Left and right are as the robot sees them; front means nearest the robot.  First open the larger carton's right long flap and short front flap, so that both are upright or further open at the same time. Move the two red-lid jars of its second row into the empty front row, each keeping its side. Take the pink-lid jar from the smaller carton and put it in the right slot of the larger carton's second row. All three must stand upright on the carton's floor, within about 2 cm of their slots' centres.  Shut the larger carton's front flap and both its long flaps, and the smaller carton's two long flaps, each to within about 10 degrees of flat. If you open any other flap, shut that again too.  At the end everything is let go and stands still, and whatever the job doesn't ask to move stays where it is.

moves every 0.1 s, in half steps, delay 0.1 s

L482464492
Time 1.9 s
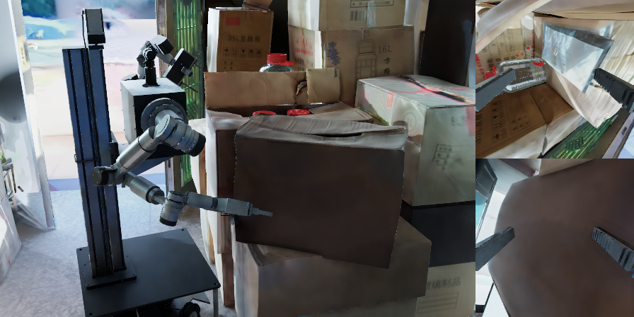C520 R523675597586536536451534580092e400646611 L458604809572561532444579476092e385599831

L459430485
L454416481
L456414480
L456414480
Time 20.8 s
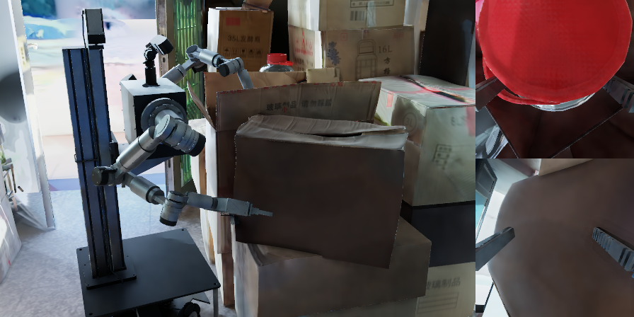C520 R523675597586536536451534580092e400646611 L534639726541590484463501407092e450565785

L504410500497500492490
L506400500498500490490
L511394500498502490490
L515392500496500490490
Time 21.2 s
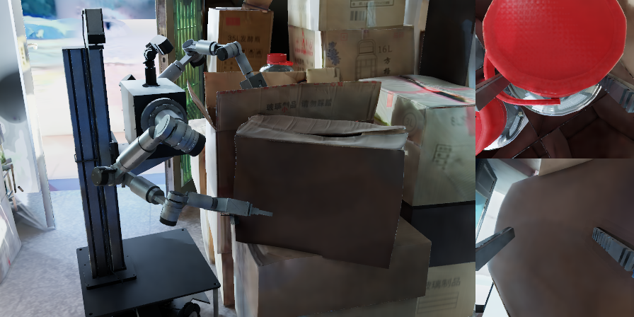C520 R523675597586536536451534580092e400646611 L536619726546587483462501407091e447558783

L516392493496500490490
L517392490497500492490
L513392490499500493490
L508392490498500495490
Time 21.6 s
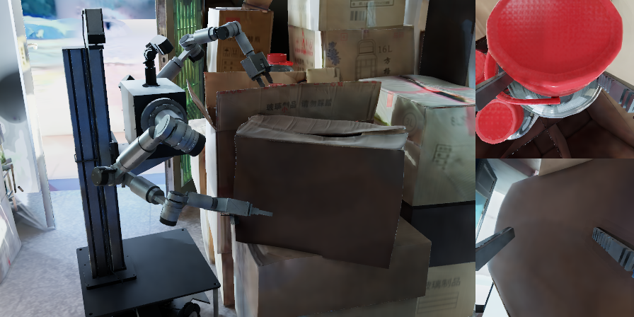C520 R523675597586536536451534580092e400646611 L539596725551584481463501407091e445552776

L505400493
L502410494
L500428496
L498444495501498498490
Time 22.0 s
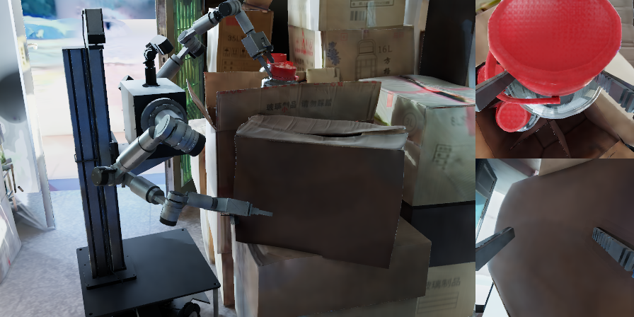C520 R523675597586536536451534580092e400646611 L540577725552583480463501407090e445548765

L485464494501492498490
L473478491501490498490
L454486490499486497490
L440494488499486497490
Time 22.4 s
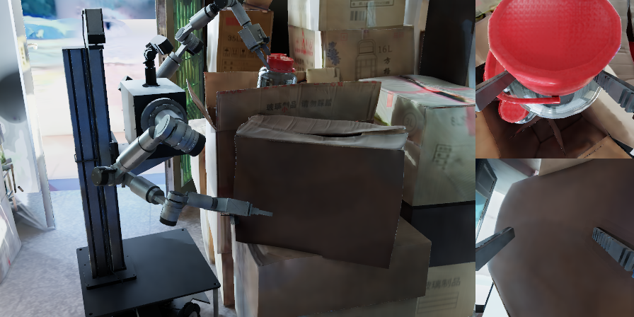C520 R523675597586536536451534580092e400646611 L532572722554583486473501404090e439542764

L431492489499486497490
L426494486501486498490
L424494484501484498490
L426494485501484498490e440464503
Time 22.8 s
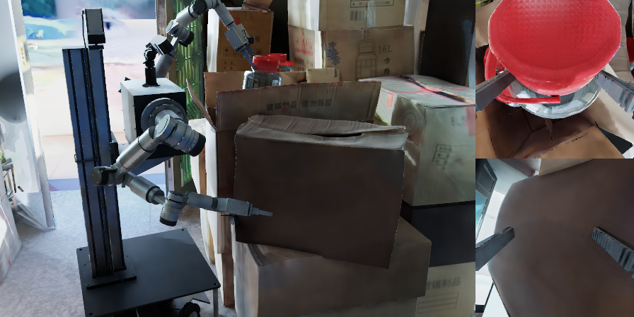C520 R523675597586536536451534580092e400646611 L516572720555583493484502401089e428535770

L426494485500486500490
L426492485500486500490
L438496487499488502490
L450500490501492503490
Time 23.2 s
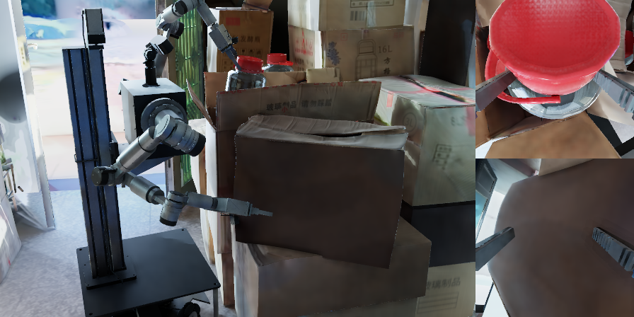C520 R523675597586536536451534580092e400646611 L502572717554584498494501400089e420531769

L470512494502496505490
L488524497500500506490
L496538498500500506490
L500548500500500506490
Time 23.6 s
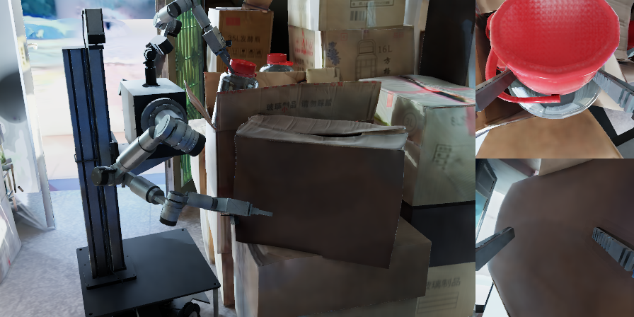C520 R523675597586536536451534580092e400646611 L498577716551586499495502400088e419530770

L500558500500500506490
L500570500501500507460
L500578500501500507460
L496586500500500506460
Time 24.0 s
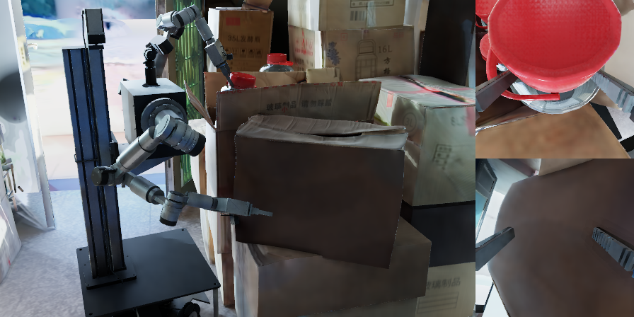C520 R523675597586536536451534580092e400646611 L497593716545589500495502400086e422533772

L490588502500500506490
L488588502500500506490
L487588501
L485588500
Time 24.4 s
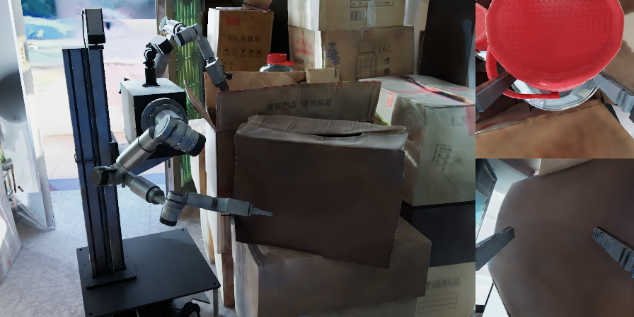C520 R523675597586536536451534580092e400646611 L494615717541591500496502400085e425535775

L486586498
L488584497
L491574496
L493568497e509498482
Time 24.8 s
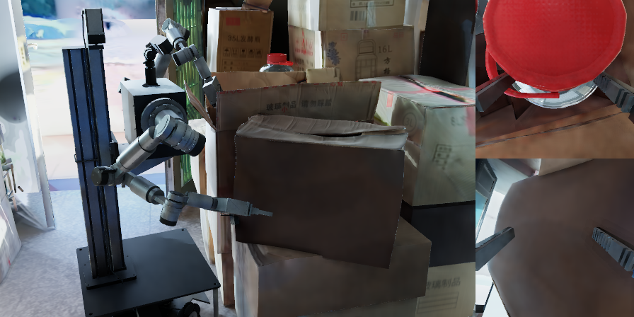C520 R523675597586536536451534580092e400646611 L491631717541591500496502400085e428537775

L496556498e508498482
L496544498
L498530499
L499522497
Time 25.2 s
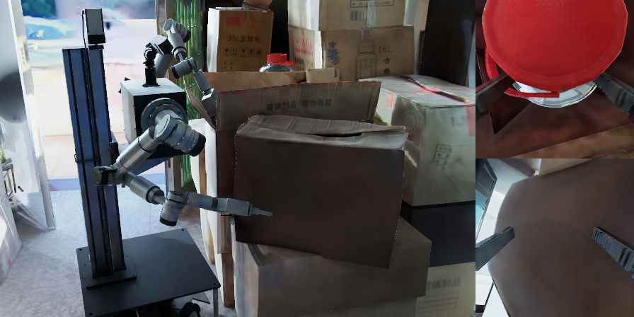C520 R523675597586536536451534580092e400646611 L490641716542591499496502400085e430537772

L501510498
hold
hold
hold
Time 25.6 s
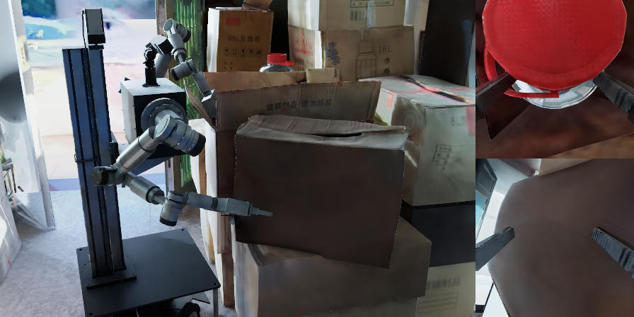C520 R523675597586536536451534580092e400646611 L491641716543590499495501400084e430537771

L500500500499500502514
L500500500499500502509
L500502500500500500507
hold
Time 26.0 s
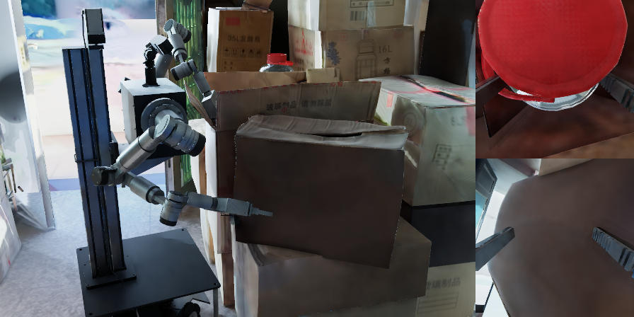C520 R523675597586536536451534580092e400646611 L490642716542591499495501400094e430537772

hold
hold
L491486501500500504500
L482470501500500506500
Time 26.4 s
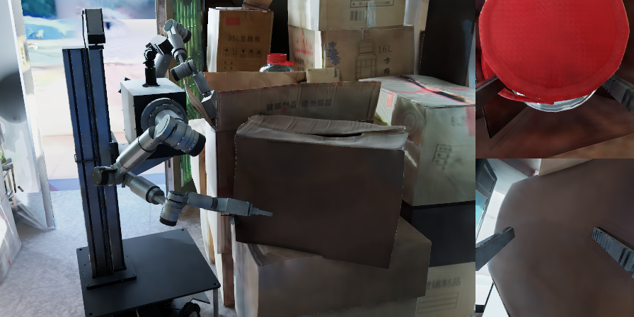C520 R523675597586536536451534580092e400646611 L489642716540592500496502400094e430537772

L489442500500500506500
L500420500499500508500
L518428525500500506500
L534438544
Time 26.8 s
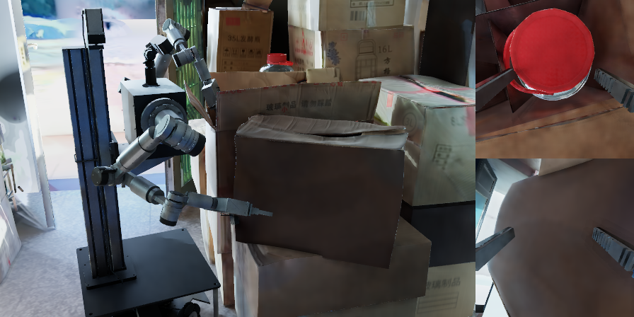C520 R523675597586536536451534580092e400646611 L492625719537593498494500400094e427538779

L547452569
L558464585
L558478591500490500500
L553486591501482498500
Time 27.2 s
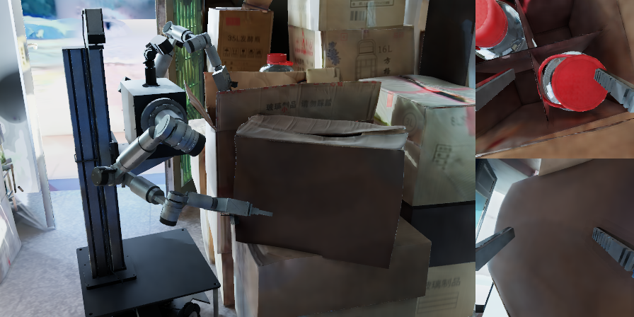C520 R523675597586536536451534580092e400646611 L504617737537593500499500400094e426541786

L551498590501472492500
L549512592502462490500
L548516593502458490500
L546518593502458490500
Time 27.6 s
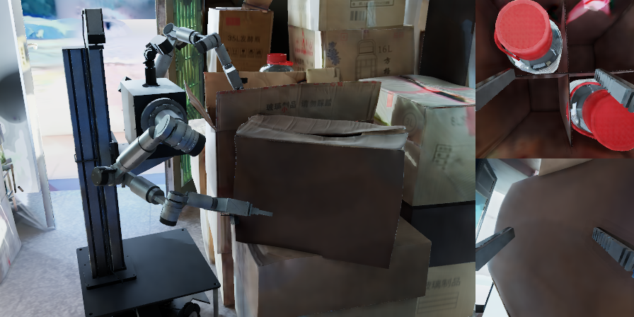C520 R523675597586536536451534580092e400646611 L514620757542590513528501404094e426543789

L524510551500476494500
L505502513
hold
hold
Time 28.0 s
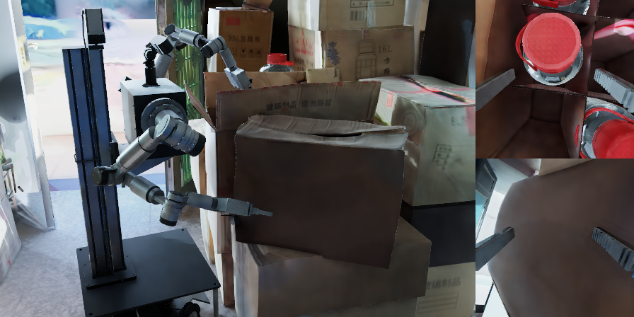C520 R523675597586536536451534580092e400646611 L516621762542589516535501406094e427546792

L505528515500524500500
L510556532502548501500
L513564536500546500500
L511562535498540499500
L514560519498522499500
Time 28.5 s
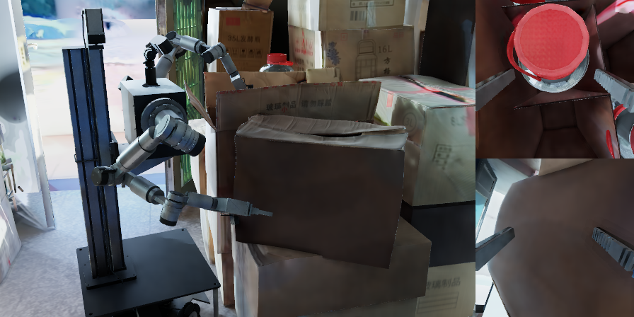C520 R523675597586536536451534580092e400646611 L519632768546589501500501400094e426554803

L515558506
L517542501
L520528499
L518520499
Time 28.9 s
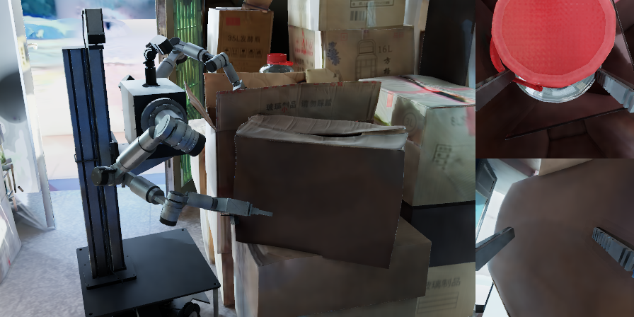C520 R523675597586536536451534580092e400646611 L524642769546589500498501400093e428560806

L515516500
L509508499
L501504498
L496504498
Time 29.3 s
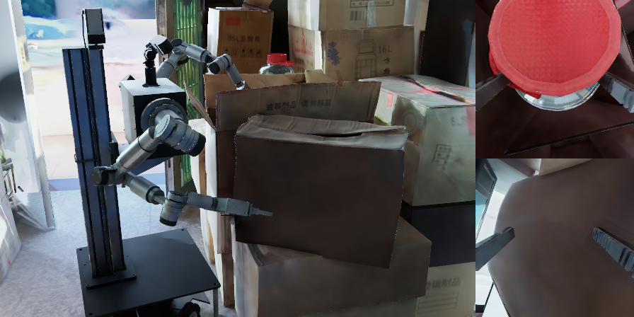C520 R523675597586536536451534580092e400646611 L526641770548588501497502400094e430561805

L496504498
L498504499
L498506499
L497506497
L497504497
L498500499
L501496498
L501500498499498502460
L499502497499498502460
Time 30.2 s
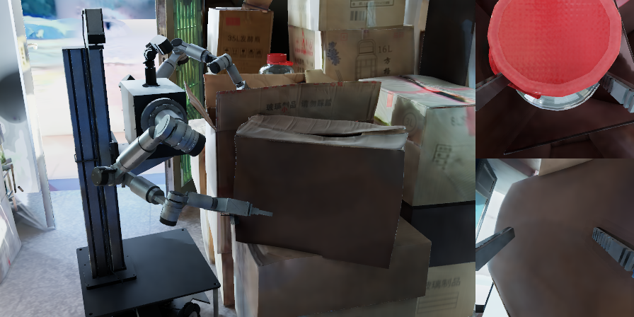C520 R523675597586536536451534580092e400646611 L526641770547588501498502400093e430561805

L499502497497498501460
L498502499497500501460
L498502499500500500460
hold
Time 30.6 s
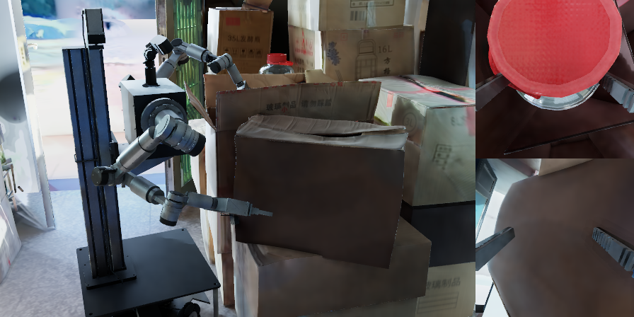C520 R523675597586536536451534580092e400646611 L526641770547588501497502400093e430561805

hold
hold
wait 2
L501490498
L502478496
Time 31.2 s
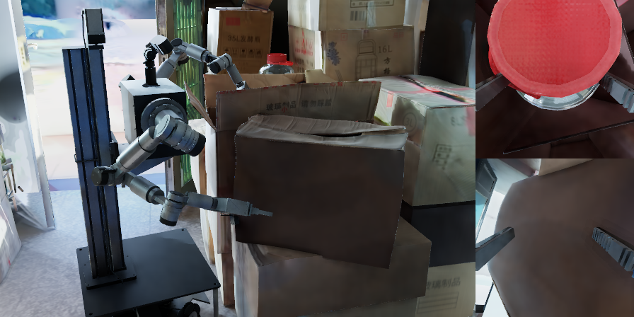C520 R523675597586536536451534580092e400646611 L525641770546589501498502400093e430560804

L502464496
L502458496
L503472497
L501492498
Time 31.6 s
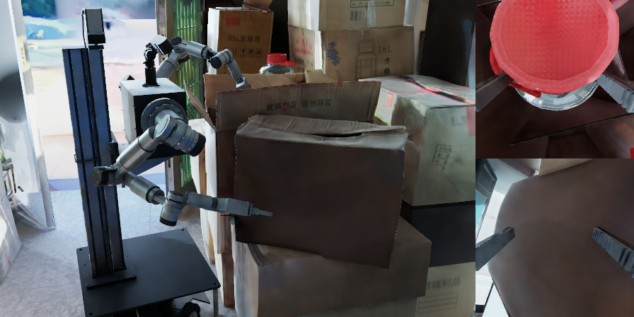C520 R523675597586536536451534580092e400646611 L525637768544590500498502400091e430558803

hold
hold
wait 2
L503478499
L503458499498500499490
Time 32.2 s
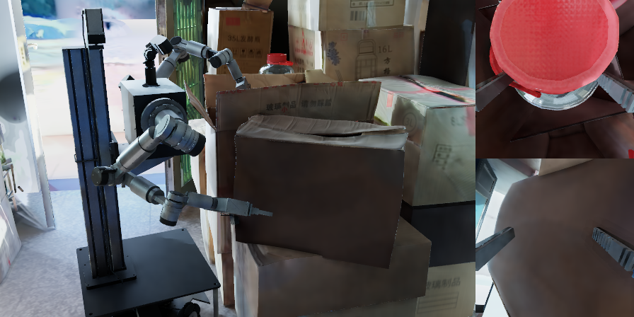C520 R523675597586536536451534580092e400646611 L524635768544590500498501400091e430557802

L506438496
L509424495
L512406496499500497490
L514396497
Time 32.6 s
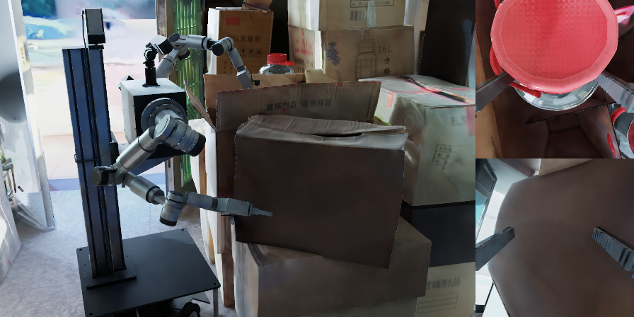C520 R523675597586536536451534580092e400646611 L526619768545590500498500400090e430553798

L517394496502500496490
L518394494
L515392495499500497490
L512394496
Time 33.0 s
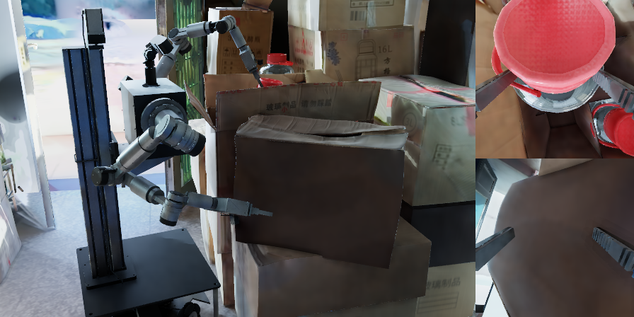C520 R523675597586536536451534580092e400646611 L530595767546589500499500400089e432547789

L505400498
L502406496
L500424496
L498440495501500498490
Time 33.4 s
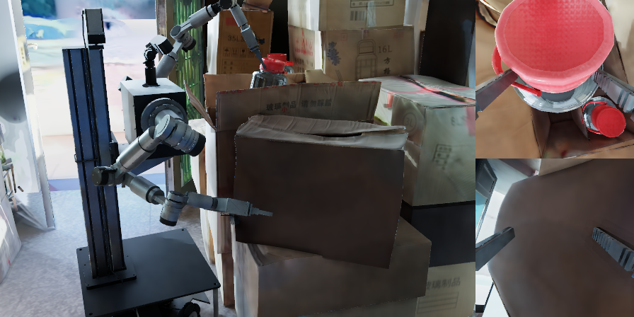C520 R523675597586536536451534580092e400646611 L531575767547588499499500400088e436543777

L486464492503498499490
L475480492502496501490
L454488492500494500490
L436496487498492499490
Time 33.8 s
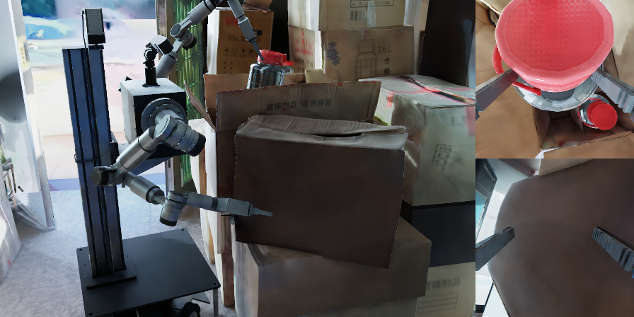C520 R523675597586536536451534580092e400646611 L523569765547588502503501400082e431540775

L428498485500494500490
L424496486501494498460
L420498484500494500460
L500500500500500500460
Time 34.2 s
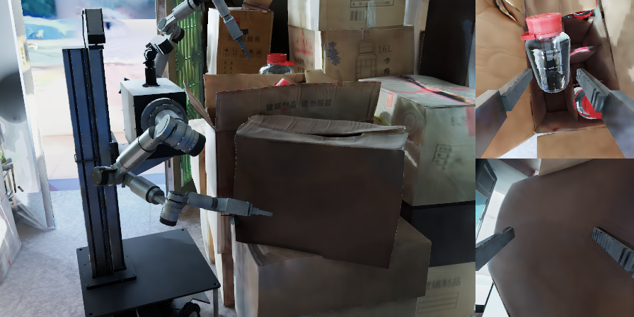C520 R523675597586536536451534580092e400646611 L510567763549587504508500400039e421536782

L500500500500500500462
L478502495499498502475
L488498497500500500488
hold
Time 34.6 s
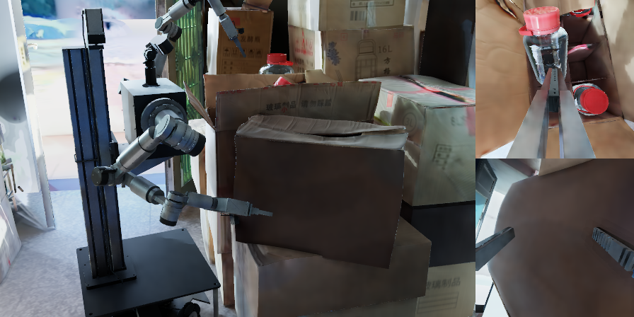C520 R523675597586536536451534580092e400646611 L509567762549587504508500400000e418535783

hold
hold
hold
L524518514496504500540
L549532529492506499540
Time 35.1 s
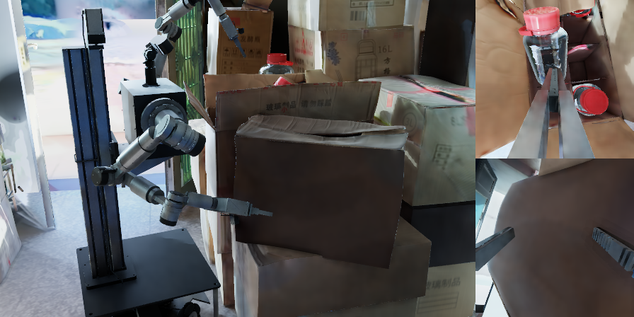C520 R523675597586536536451534580092e400646611 L511568763549587502506499400009e419537785

L555538534492506499540
L556538532490506498540
L556538532490506498540
L555538534490506498540
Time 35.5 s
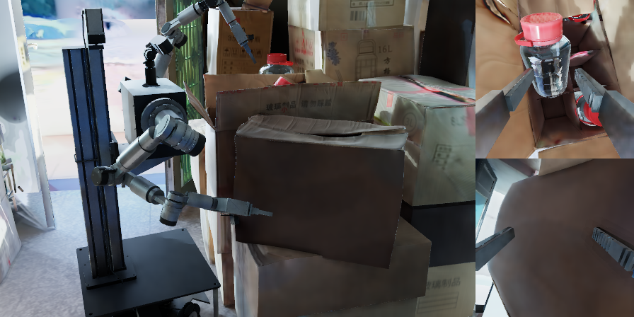C520 R523675597586536536451534580092e400646611 L523576770550586493501492400061e426543789

L555536534490506498531
L556536532490506498518
L556538532490506498505
L556540532490506498500
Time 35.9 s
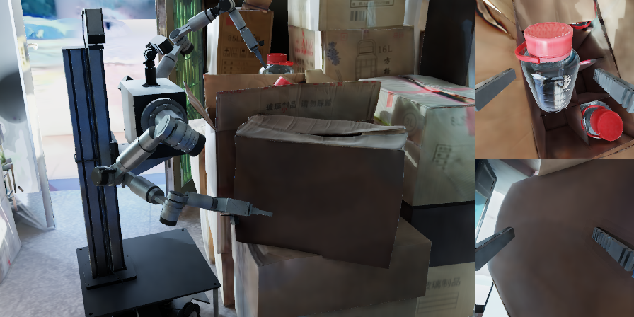C520 R523675597586536536451534580092e400646611 L537584779552584484496484401092e435551790

L531524515496504500500
L506508500
hold
hold
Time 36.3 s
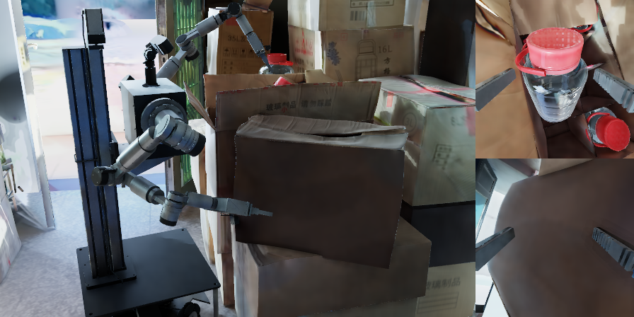C520 R523675597586536536451534580092e400646611 L540587780552584482495482402092e440555789

hold
L512516496
L524532495498502499500
L526536494
L527538492500502500500
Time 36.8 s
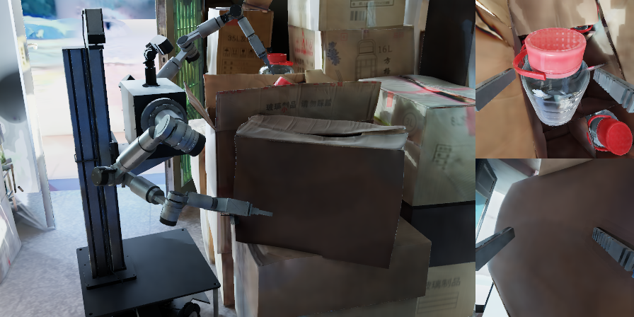C520 R523675597586536536451534580092e400646611 L544591779552583481494481402092e442557789

L523534492
L520530493500502500500
L518524494
L515522495
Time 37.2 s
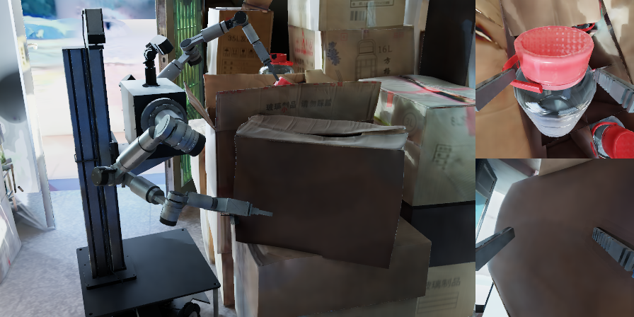C520 R523675597586536536451534580092e400646611 L548597777551583480492482402092e445560789

L508512497
hold
hold
hold
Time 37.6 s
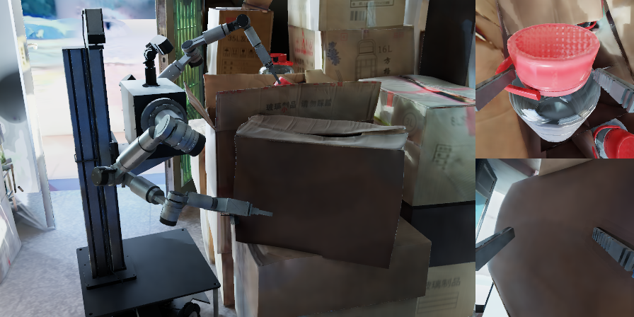C520 R523675597586536536451534580092e400646611 L549599777551584480492481402092e446561788

L502502501
L504502500
L503502499501500498500
L503504499e494500510
hold
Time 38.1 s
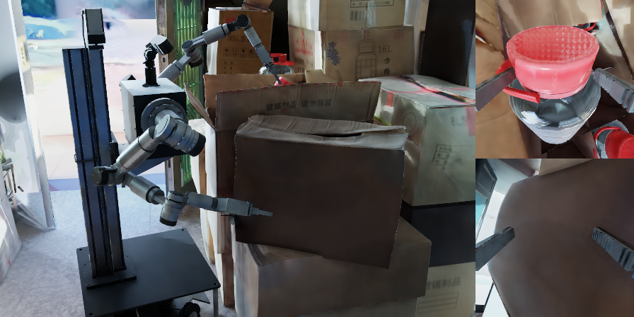C520 R523675597586536536451534580092e400646611 L550600777552583481492482402092e446561788

L504502502
L504502500
L505502498
L504502500
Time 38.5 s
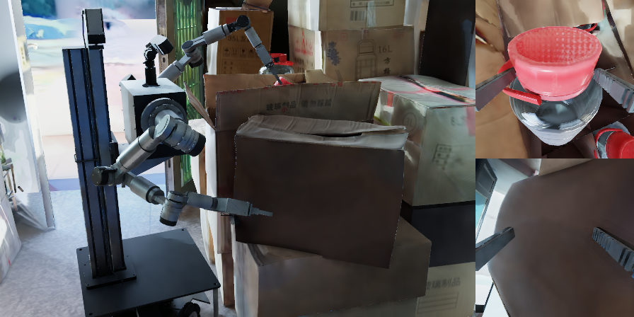C520 R523675597586536536451534580092e400646611 L551600777553583481492482402092e446561788

L503504499
L503502499
L500500500
L500500500
